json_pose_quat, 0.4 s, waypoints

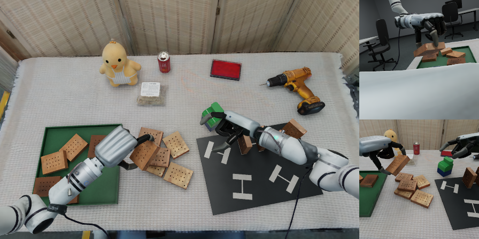R 453 -109 200, -30 95 -7, 93 27 -23, 91, tips -23 73 143, -26 152 150, -37 81 95, -41 87 70, -53 92 57. L 418 96 178, 0 -60 -80, 70 -57 43, 85, tips 0 74 139, 12 150 148, 23 82 97, 37 84 82, 59 86 88. Camera 197 -27 902, 41 1 -91, -3 -100 -2
{"right": {"position": [0.453, -0.109, 0.200], "rotation": [0.593, -0.499, -0.534, -0.337], "gripper": 0.091, "thumb": [-0.023, 0.073, 0.143], "index": [-0.026, 0.152, 0.150], "middle": [-0.037, 0.081, 0.095], "ring": [-0.041, 0.087, 0.070], "little": [-0.053, 0.092, 0.057]}, "left": {"position": [0.418, 0.096, 0.178], "rotation": [0.292, 0.879, 0.358, -0.120], "gripper": 0.085, "thumb": [0.000, 0.074, 0.139], "index": [0.012, 0.150, 0.148], "middle": [0.023, 0.082, 0.097], "ring": [0.037, 0.084, 0.082], "little": [0.059, 0.086, 0.088]}}

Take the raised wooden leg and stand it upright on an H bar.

{"right": {"position": [0.445, -0.077, 0.218], "rotation": [0.663, -0.452, -0.475, -0.361], "gripper": 0.096, "index": [-0.027, 0.151, 0.150]}, "left": {"position": [0.417, 0.039, 0.201], "rotation": [0.303, 0.907, 0.251, -0.153], "gripper": 0.041}}
